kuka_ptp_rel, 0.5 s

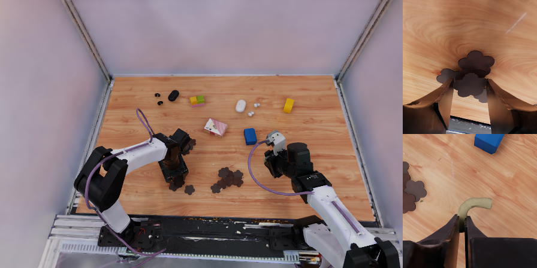R joints 14 53 25 -11 -16 -13, 254 -207 96, 66 43 -61, 56 -83 1, 9. L joints -34 99 57 -46 -5 -60, 218 137 23, 8 5 -100, 43 -90 -1, 40. Camera -144 -19 973, 51 6 -86, 2 -100 -5

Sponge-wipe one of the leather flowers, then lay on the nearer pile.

R: PTP_REL {A1 0.00, A2 0.00, A3 0.00, A4 0.00, A5 0.27, A6 0.00}
R: GRIP(0.0)
L: PTP_REL {A1 -0.13, A2 -0.83, A3 1.77, A4 -2.48, A5 0.00, A6 -0.26}
L: GRIP(53.1)
